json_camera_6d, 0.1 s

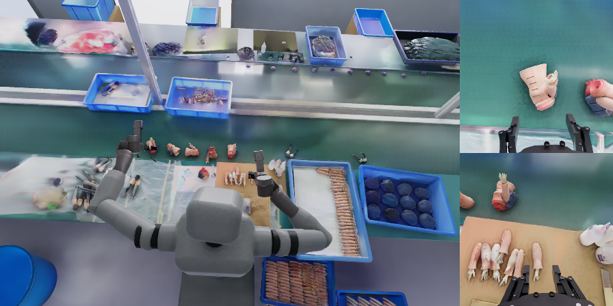R 134 106 1347, -8 -15 99, 100 -6 7, 32. L -479 -20 1479, 1 7 100, 100 -8 0, 69. Camera 1328, 2 -49 -87
{"right": {"position": [0.134, 0.106, 1.347], "rotation": [-0.053, -0.987, -0.154, 0.995, -0.065, 0.073], "gripper": 0.032}, "left": {"position": [-0.479, -0.020, 1.479], "rotation": [-0.078, -0.995, 0.069, 0.997, -0.079, -0.003], "gripper": 0.069}}

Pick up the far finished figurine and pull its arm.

{"right": {"position": [0.136, 0.105, 1.347], "rotation": [-0.060, -0.986, -0.156, 0.995, -0.071, 0.066], "gripper": 0.033}, "left": {"position": [-0.471, -0.014, 1.509], "rotation": [-0.048, -0.996, 0.073, 0.997, -0.044, 0.057], "gripper": 0.070}}
